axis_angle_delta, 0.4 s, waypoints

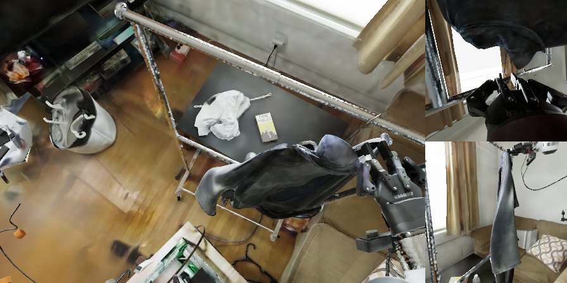R 522 73 1155, 55 81 -20, -81 58 10, 31. Camera 185 173 1725, 21 22 -95, 71 -70 -1

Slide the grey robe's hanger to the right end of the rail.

position: -2.5 -3.3 1.1; rotation: -0.38 0.81 0.46 1.5; gripper: 7.6
